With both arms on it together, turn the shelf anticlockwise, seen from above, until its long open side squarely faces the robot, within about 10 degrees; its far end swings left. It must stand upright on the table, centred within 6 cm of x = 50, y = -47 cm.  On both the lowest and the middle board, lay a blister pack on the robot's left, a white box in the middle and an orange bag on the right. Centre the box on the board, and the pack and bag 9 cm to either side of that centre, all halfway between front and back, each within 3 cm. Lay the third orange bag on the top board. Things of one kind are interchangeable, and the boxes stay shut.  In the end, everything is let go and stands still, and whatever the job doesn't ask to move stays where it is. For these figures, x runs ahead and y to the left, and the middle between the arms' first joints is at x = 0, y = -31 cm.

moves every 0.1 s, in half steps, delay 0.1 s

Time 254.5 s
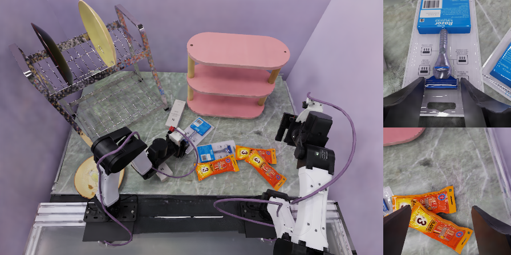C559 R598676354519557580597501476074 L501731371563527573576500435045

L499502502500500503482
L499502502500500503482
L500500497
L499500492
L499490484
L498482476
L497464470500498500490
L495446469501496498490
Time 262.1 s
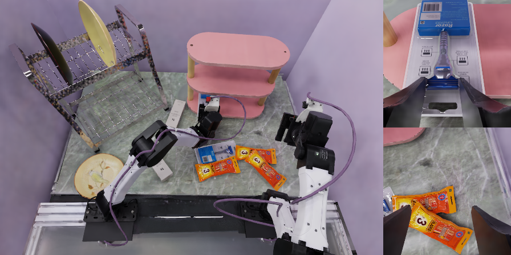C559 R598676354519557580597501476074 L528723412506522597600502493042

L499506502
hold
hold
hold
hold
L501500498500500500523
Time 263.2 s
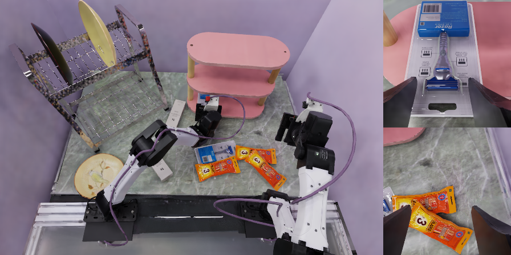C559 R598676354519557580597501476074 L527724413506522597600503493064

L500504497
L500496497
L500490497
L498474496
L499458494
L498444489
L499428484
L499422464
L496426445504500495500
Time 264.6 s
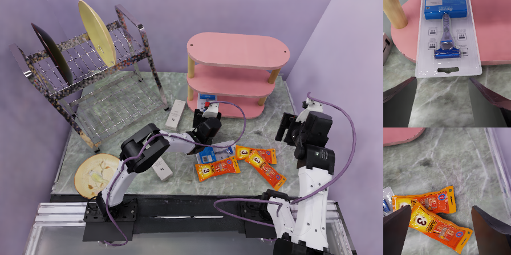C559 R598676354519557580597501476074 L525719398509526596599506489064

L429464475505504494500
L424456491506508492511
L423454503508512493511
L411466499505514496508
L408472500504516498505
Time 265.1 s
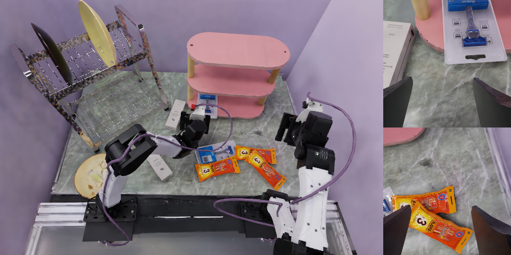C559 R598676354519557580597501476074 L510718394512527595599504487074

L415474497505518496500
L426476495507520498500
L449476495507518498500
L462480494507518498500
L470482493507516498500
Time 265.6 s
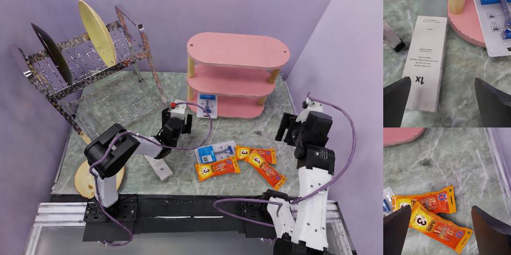C559 R598676354519557580597501476074 L494718395517529594598503482079

L467486491507514500500
L468486493507512500500
L474482495507510500500
L479480495508510499500
L480482493508508499500
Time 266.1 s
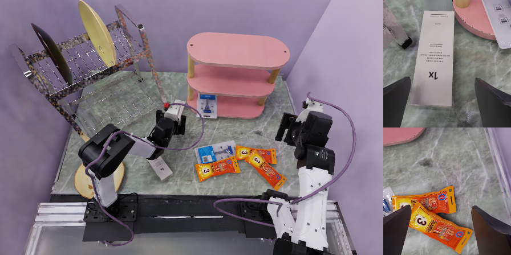C559 R598676354519557580597501476074 L488719394522530593597502477079

L480484493507508500500
L479486495507506500500
L481484496507506500500
L486482495508504499500
L492480494508504499500
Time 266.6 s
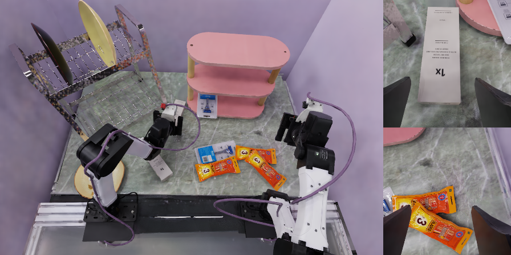C559 R598676354519557580597501476074 L485721394524531592597501475079

L494476495508504499500
L494478495507504500500
L492480494507504500500
L492480494507502500500
L492480497507502500500
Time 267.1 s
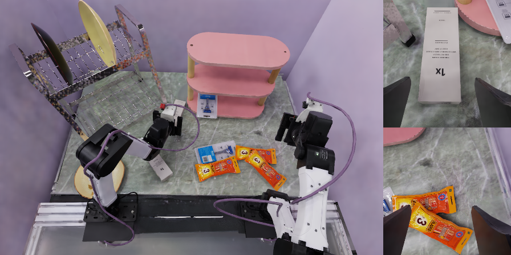C559 R598676354519557580597501476074 L485720394525530592596501473079

L497486500
L497494500
hold
L500506497
hold
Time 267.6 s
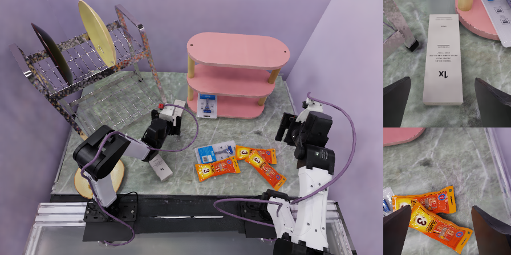C559 R598676354519557580597501476074 L485718393526527593596502473079

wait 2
L500510500
L500518500
L500536500
L500552500
L500560500496498502500
L498556499
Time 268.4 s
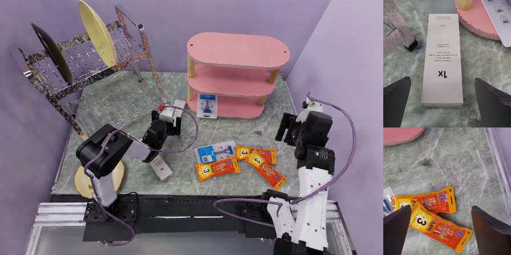C559 R598676354519557580597501476074 L485720394526526593596501473079

L499542502
L500534503
L499536502
L497536500
L498530499
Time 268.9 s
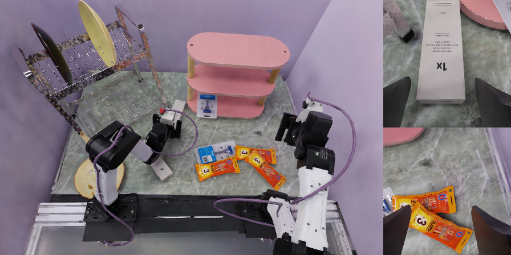C559 R598676354519557580597501476074 L485726394526526593596501473079

L497530498
L497532498
L497534498
L497532498495496504500
L497528498496496502500
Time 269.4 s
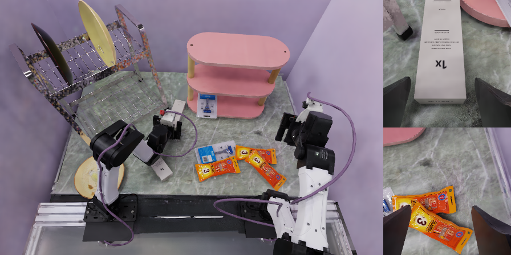C559 R598676354519557580597501476074 L485728394526525593596501473079

L497522498
L497522498
L497522498
L498522496
L497520498
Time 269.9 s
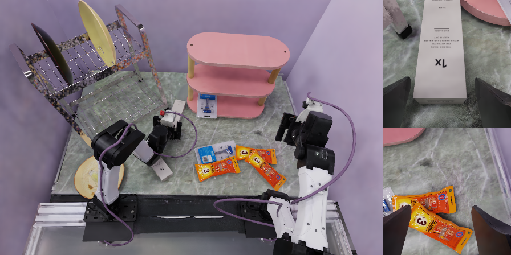C559 R598676354519557580597501476074 L485729394526525593596501473079

L498512499
hold
hold
hold
hold
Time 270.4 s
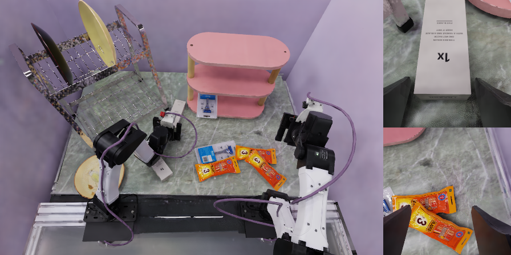C559 R598676354519557580597501476074 L484731394524527593597502474079

hold
L502498501498500499460
L502498501498500499460
L502498501500502500472
L503498500500502500485
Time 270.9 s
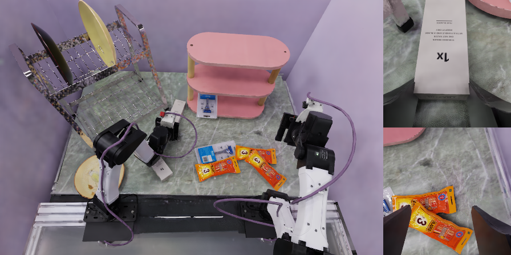C559 R598676354519557580597501476074 L484731394524527593597502474055

L503498500500502500485
L503498500500502500485
L503496500
L503492500
L503482500
L500472500
L496456502
L495442504499498502490
L498434493
L505426484503496500490
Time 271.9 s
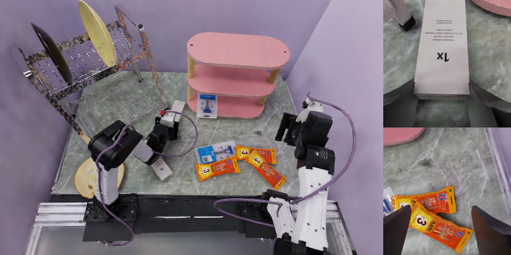C559 R598676354519557580597501476074 L483730393524531592597503474055

L512430459507496498490
L515442436507494498490
L509462444507494498490
L504472441507492498490
L505470442507490498490
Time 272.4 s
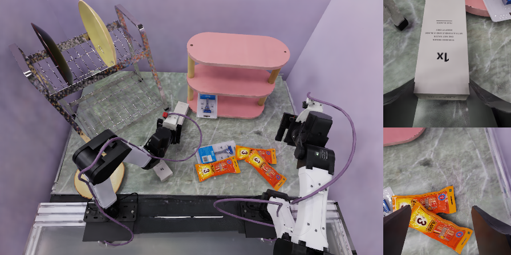C559 R598676354519557580597501476074 L488722383526531591596504472055

L498468452508488496490
L518460449510488493490
L528458451513486492490
L517468463509486494490
L532470464509486494490
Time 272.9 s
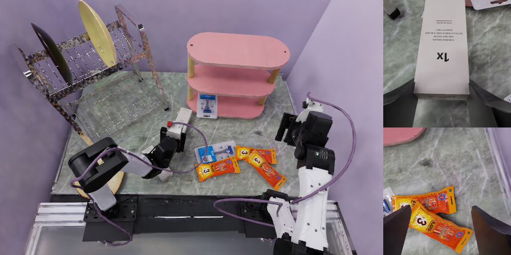C559 R598676354519557580597501476074 L493720372525530592596506472055

L540466472510482493490
L533462485510480493490
L556460489512482491490
L559468491510482493490
L544480498508482496490
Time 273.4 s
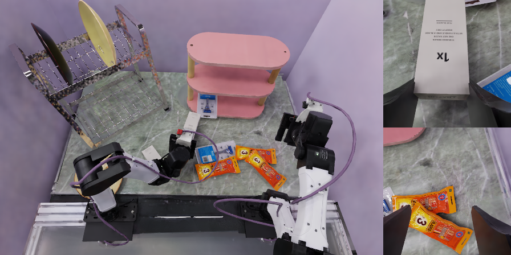C559 R598676354519557580597501476074 L503717365523527593597505475055

L552482494508482496490
L558480495508482496490
L549478501508482496490
L558478498508482496490
L560480497508482496490
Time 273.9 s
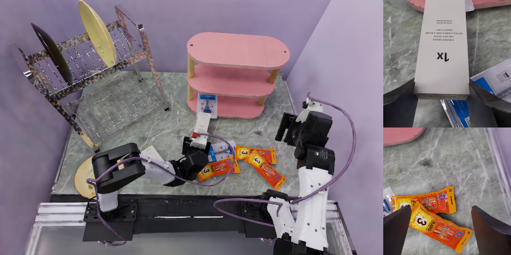C559 R598676354519557580597501476074 L516715363520524595598505479055

L547482500507482498490
L556482499508484499490
L556484499508482499490
L548484503508482499490
L552484501508484499490
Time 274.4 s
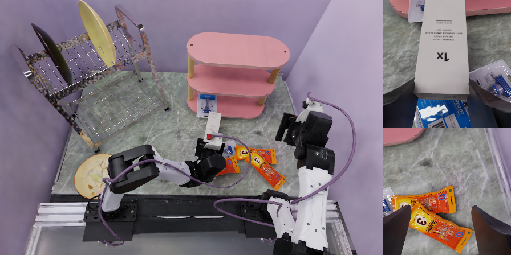C559 R598676354519557580597501476074 L530714362516521596598504483055

L542486501507484500490
L544482505507484500490
L529486504507486500490
L520488503506486502490
L515488503506486502490
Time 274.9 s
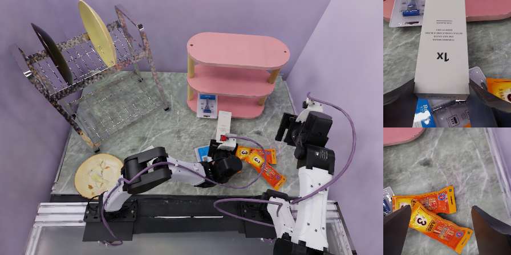C559 R598676354519557580597501476074 L541713361513519597599503486055

L518486506506486502490
L518486503506488499490
L513488502506490499490
L509490502504490501490
L508490503504490501490
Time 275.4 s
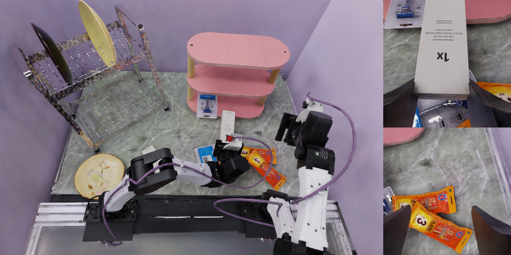C559 R598676354519557580597501476074 L545713362511517598599503488055

L509488504504490501490
L508486503506490499490
L503486502504490501490
L497488500504490501490
L494488501504490501490
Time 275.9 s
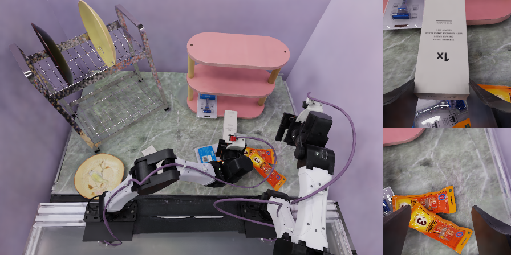C559 R598676354519557580597501476074 L548712362510517598599503489055

L493488502504490501490
L493490502504492501490
L494488501506492499490
L494490501504492501490
L497492500503494500490
